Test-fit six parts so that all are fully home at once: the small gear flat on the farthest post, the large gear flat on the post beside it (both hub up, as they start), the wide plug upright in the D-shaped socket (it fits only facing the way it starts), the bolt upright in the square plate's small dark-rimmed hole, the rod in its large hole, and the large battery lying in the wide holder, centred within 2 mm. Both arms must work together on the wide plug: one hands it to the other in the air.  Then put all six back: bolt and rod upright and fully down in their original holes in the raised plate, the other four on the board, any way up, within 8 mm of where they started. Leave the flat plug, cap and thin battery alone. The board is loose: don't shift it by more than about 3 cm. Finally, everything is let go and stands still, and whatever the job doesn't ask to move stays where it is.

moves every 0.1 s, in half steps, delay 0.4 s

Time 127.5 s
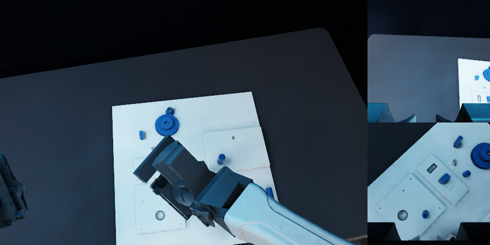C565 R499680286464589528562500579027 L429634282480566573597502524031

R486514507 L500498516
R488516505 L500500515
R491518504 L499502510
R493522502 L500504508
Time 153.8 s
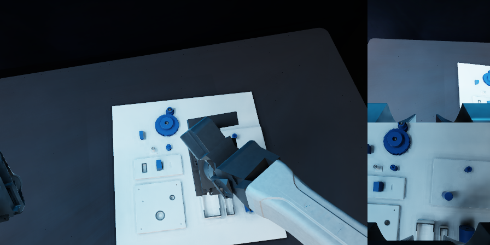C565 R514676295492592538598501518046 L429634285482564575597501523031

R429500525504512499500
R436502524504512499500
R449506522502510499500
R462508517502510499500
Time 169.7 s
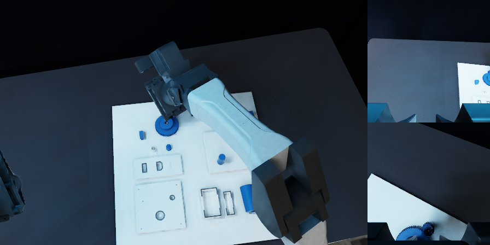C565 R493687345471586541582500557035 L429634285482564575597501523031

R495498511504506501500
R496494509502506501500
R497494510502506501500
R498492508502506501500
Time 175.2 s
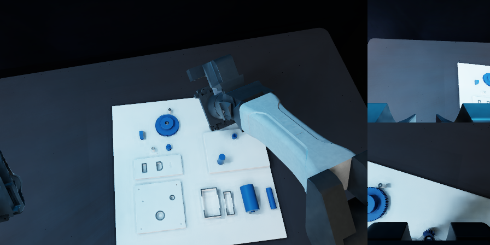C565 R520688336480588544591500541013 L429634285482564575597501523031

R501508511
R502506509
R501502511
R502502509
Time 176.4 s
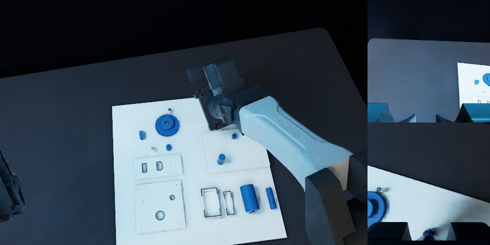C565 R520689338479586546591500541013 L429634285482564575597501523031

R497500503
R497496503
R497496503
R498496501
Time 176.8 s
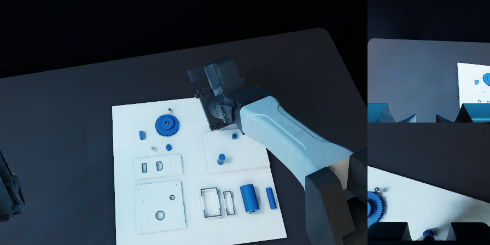C565 R520690338479586546591500541013 L429634285482564575597501523031

hold
hold
hold
R500502500
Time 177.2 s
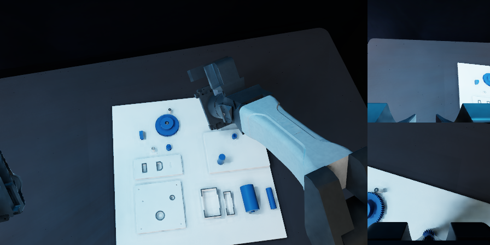C565 R520689339479586547591500541013 L429634285482564575597501523031

hold
R500502500500500500519
R500502500500500500519
R500502500500500500518
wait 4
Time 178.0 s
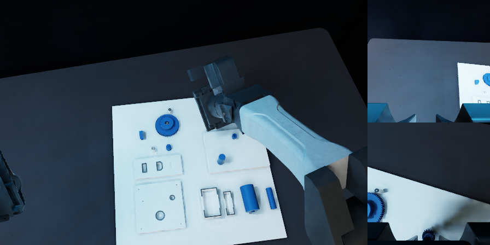C565 R520689339479586547591500541032 L429634285482564575597501523031

R501490498
R501476498
R501458498
R501442496
R476440488496494499500
R450442477493486496500
R447454474493484496500
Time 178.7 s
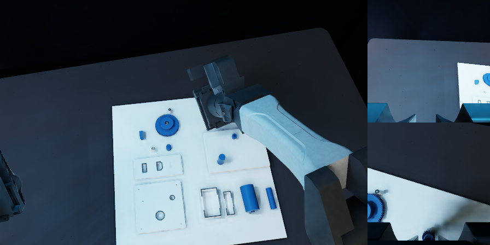C565 R520688339479586547591500541031 L429634285482564575597501523031

R431478465489480495500
R431506457484480492500
R429520456480482489500
R426526460482482489515
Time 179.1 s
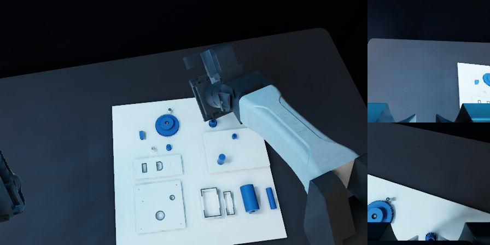C565 R513677342476584549589500545031 L429634285482564575597501523031

R429522463486484492515
R448518470487488493507
R470526480489494493500
R485532486491498496500
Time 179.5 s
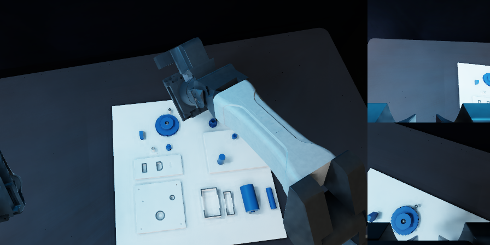C565 R500678339473586543584499554039 L429634285482564575597501523031

R493534488493500496500
R496532493493502496500
R497528497
R496518499
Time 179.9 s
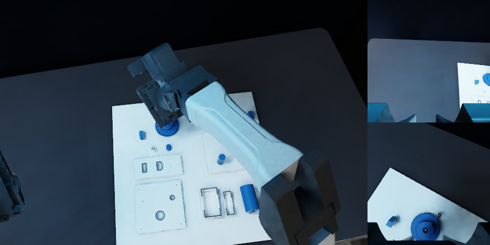C565 R491681337472587539581499559046 L429634285482564575597501523031

R496514501
R493508502
R493508504
R491512504
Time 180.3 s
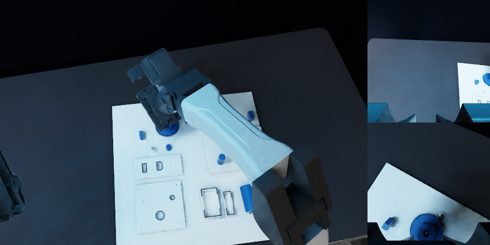C565 R491686337474589537581499559046 L429634285482564575597501523031

R493516504
R493512502
R494508500
R496504499
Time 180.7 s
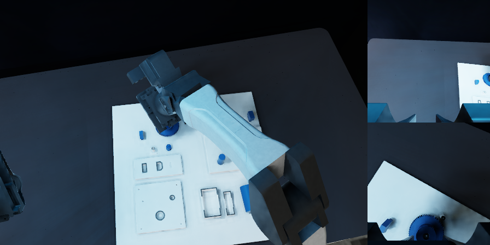C565 R491687337474589537581499559046 L429634285482564575597501523031

R497502497
R497502497
R497502495
R499504498
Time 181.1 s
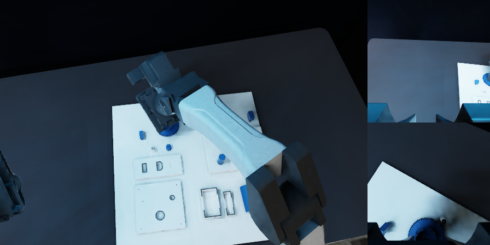C565 R490689338473589537581499559046 L429634285482564575597501523031

R499502498
R499502498
R499502498
hold
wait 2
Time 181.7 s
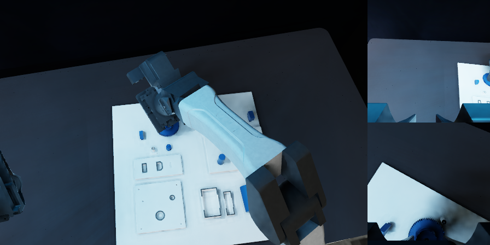C565 R490689338473589537581500559046 L429634285482564575597501523031

R499500498500498500472
R501500498500498500472
R501500498500498500484
R504500501501500498488
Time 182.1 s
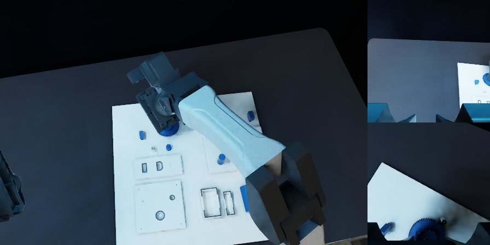C565 R490689338473589537581500558046 L429634285482564575597501523031

R504502501501500498488
R504500501500500500488
R505496503
R505492503
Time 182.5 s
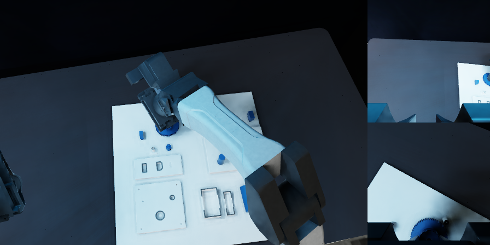C565 R489689338473589537581501559030 L429634285482564575597501523031

R503488503
R502484501
R502480501
R502476501
R502472501
R502470501
R502468499
R502466499
R502462499
R502456499
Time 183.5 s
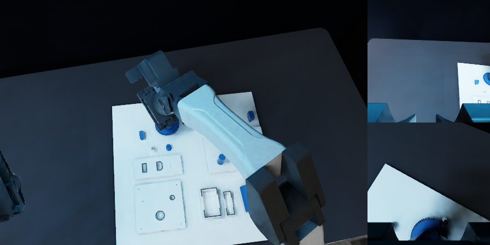C565 R489687338473589537581501559030 L429634285482564575597501523031

R502450499
R505450497
R531452502499504498490
R558456507497508497490
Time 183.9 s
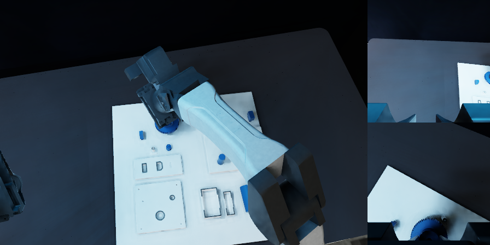C565 R489684338473589537581501559030 L429634285482564575597501523031

R585464516497514497490
R601462524499518498490
R594458521502516501490
R589456517504516501490
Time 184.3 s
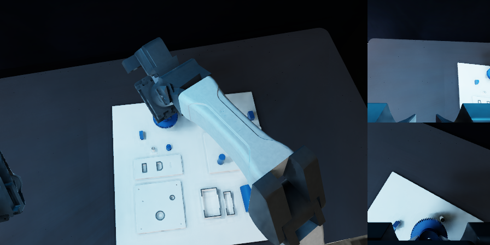C565 R490679339473589537582501558030 L429634285482564575597501523031

R582454517506514502490
R575456522507514504490
R576464526509514504490
R581470530509516504490
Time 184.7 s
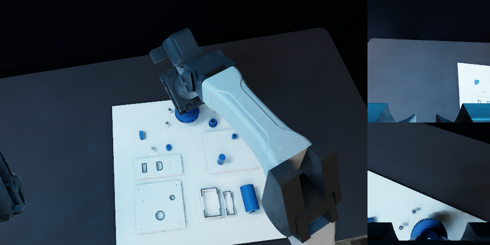C565 R504680343479591537587500549030 L429634285482564575597501523031

R573472528509514504490
R561482526512514503490
R546488522512512503490
R534490519512510503490
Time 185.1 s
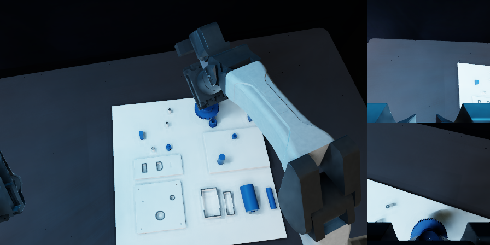C565 R519681346484591538592500540030 L429634285482564575597501523031

R520490518511506505490
R506490516513502505490
R505490514511502505490
R501488511509502504490
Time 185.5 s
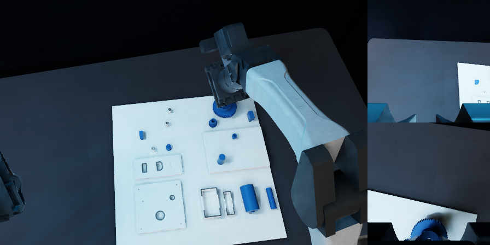C565 R528685349487592538595500533030 L429634285482564575597501523031

R501482513509502504490
R501486511509502504490
R502492507508502502490
R503496503506502502490
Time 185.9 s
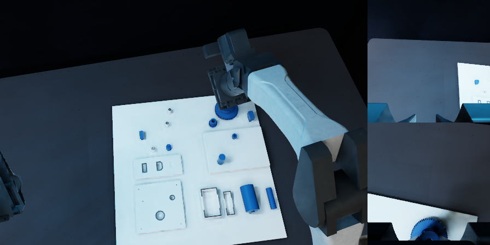C565 R529689349487591539595500532030 L429634285482564575597501523031

R503498503
R506498500
R507498498
R505498497
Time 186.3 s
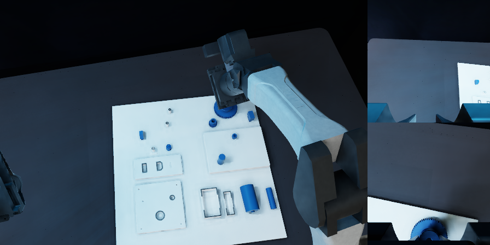C565 R528689351486590542595500532030 L429634285482564575597501523031

R505498497
R505498497
R507496498
R507498498
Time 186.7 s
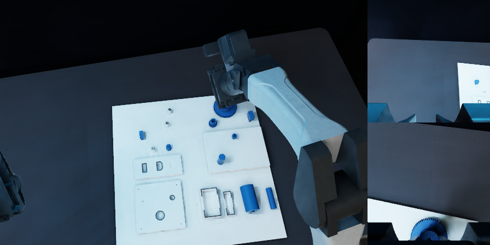C565 R528689351486589543595500532030 L429634285482564575597501523031

R505498497
R505498497
R505498497
R505498497
R505498497
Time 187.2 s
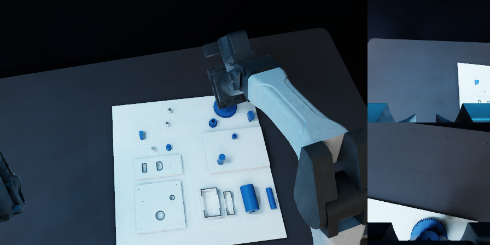C565 R528689351485589543595500532030 L429634285482564575597501523031

R505498497
R505498497
R505498497
R505498497
R505498497
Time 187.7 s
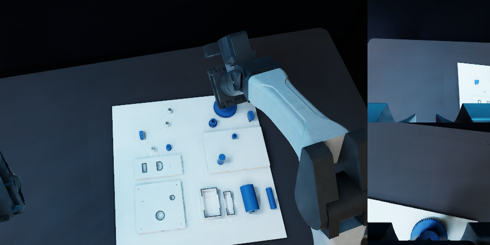C565 R528689351485589544595500532030 L429634285482564575597501523031

R503498497
R503498497
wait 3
R500500500
R498502501
R498502501500500500517
R498502501500500500517
R496502501499500502515
R491500504
R488498507
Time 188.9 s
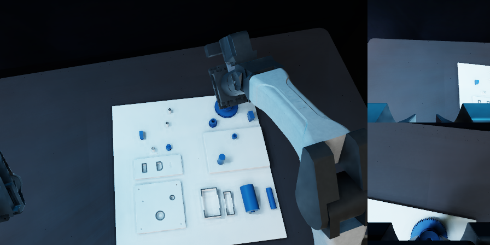C565 R529689351486589544595500531031 L429634285482564575597501523031

R486498507
R488498507
R488484507
R490472508
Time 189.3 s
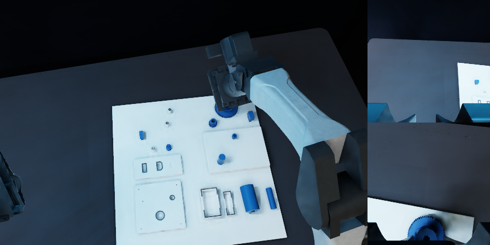C565 R530690350488590542595499530046 L429634285482564575597501523031

R490454506
R492436506
R494414500
R497398495
R502384478
R506372460
R514384440
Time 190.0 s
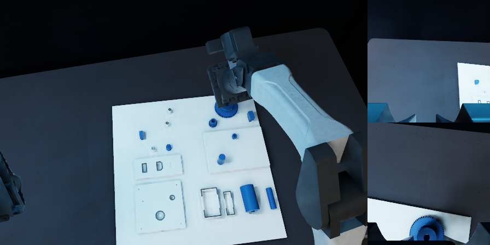C565 R530684351487589543595499530046 L429634285482564575597501523031

R516400430
R512436445
R506472460
R501500480494498498500
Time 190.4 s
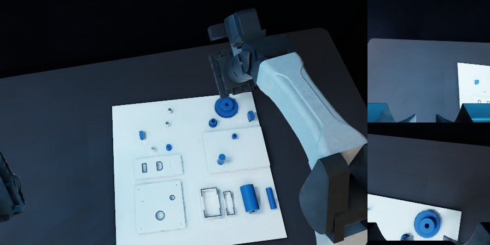C565 R530671350487589544595499530046 L429634285482564575597501523031

R500512484492498498500
R501510488494498498500
R501508490
R500506492
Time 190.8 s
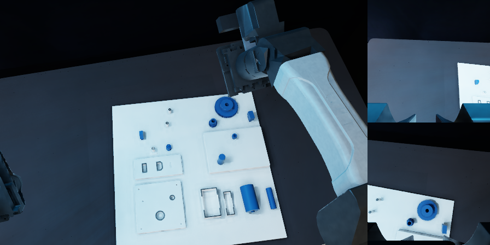C565 R532660344486588546595499530046 L429634285482564575597501523031

R500502494
hold
hold
hold
